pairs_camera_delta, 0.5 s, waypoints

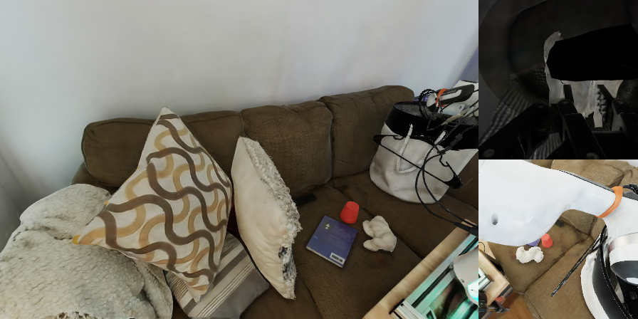R 984 -67 1216, -3 78 63, -98 -14 14, 29. Camera 881, 6 -81 -58

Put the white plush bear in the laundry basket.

position x=+9 y=+2 z=-2 rotation rx=+0.2 ry=+0.6 rz=+0.7 grip=+6
